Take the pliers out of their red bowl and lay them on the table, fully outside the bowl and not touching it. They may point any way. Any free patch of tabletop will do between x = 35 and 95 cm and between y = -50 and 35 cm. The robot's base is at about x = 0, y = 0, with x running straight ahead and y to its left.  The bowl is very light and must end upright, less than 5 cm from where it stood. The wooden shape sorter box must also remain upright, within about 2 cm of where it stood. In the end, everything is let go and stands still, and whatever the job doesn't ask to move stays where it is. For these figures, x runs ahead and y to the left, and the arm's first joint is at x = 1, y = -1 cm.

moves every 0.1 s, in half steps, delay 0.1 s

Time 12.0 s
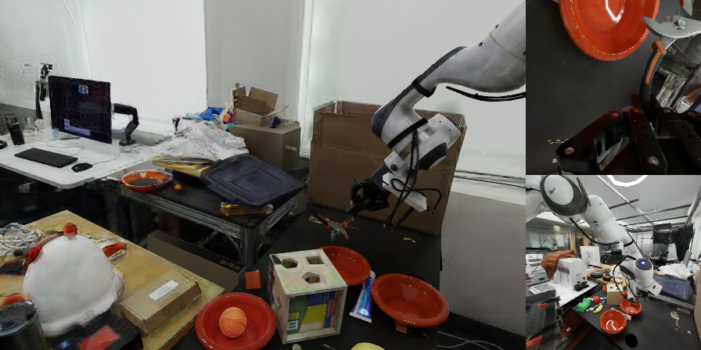C521 R566608459446582519416446498014e624479365

R564506495462560500490
R564506493462560500490
R563504489462560500490
R563502487460560501490
R563500487460560499490
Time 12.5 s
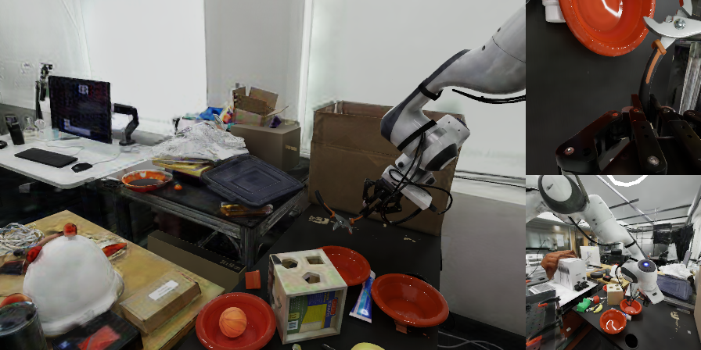C521 R577611461451585520424447538014e625479366

R565500487460560499490
R565500487460562499490
R563504485460562499490
R565506487460562499490
R565512489460562499490
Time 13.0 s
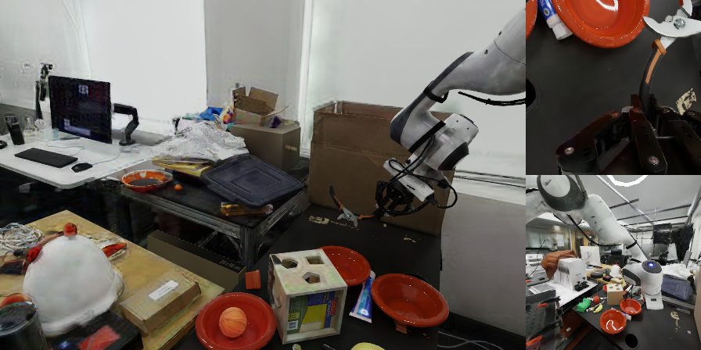C521 R587613462456588517446459573014e624479366

R565516491460562499490
R563524491462562498490
R564532493462562498490
R560546497462560498490
R559556501462560498490
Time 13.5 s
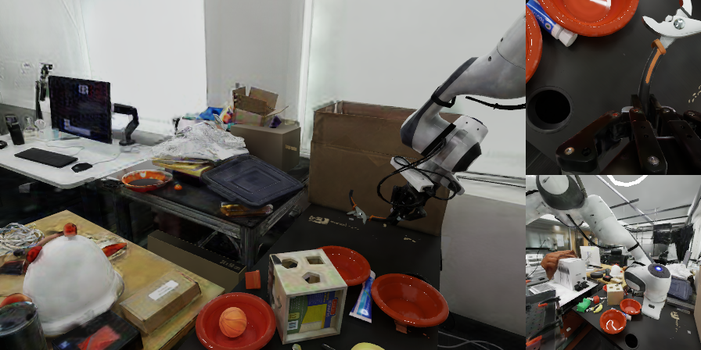C521 R599617460459590511478478595014e625481367

R549578506468552498490
R541594509473544497490
R531606511480534498490
R526612513482530498490
R516598514488522499490
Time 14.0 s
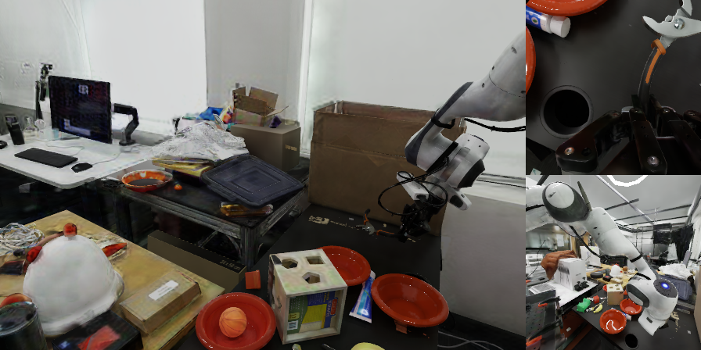C521 R607632459461592506505496600014e626491370

R508584517492516501490
R500562518496512500490
R496548521498510502490
R494526521500508502490
R496510519500508500490
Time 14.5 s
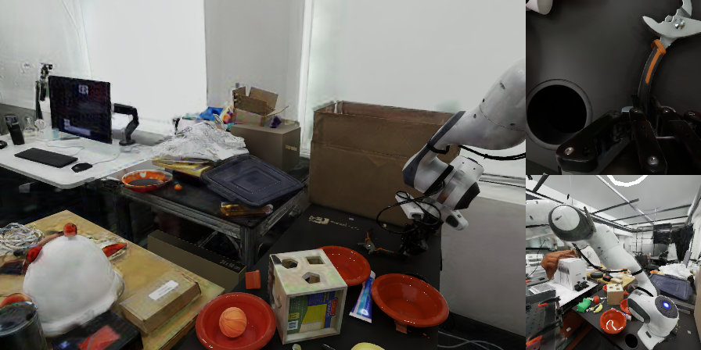C521 R609647459462592504510500599014e627504373

R498500518500508500490
R499500512500508500490
R499500510500506500490
R501500508498506500490
R501500508
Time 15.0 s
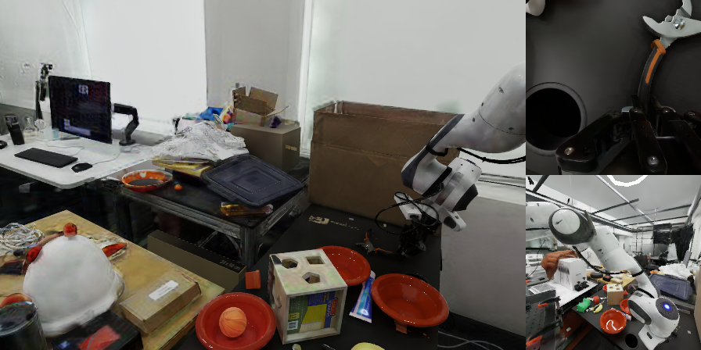C521 R608648460462592504511500599014e628506373

R501500506
hold
hold
hold
hold
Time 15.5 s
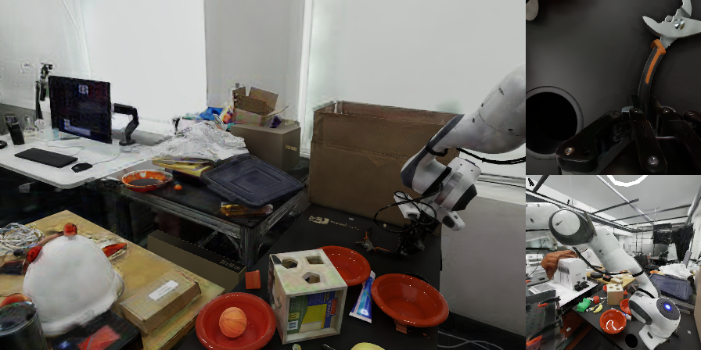C521 R608648461461592505514500599014e628507373

R504500498
R504500498500500498518
R502500498500500498518
R502500498500500498518
R502500496500500498510
R502500496
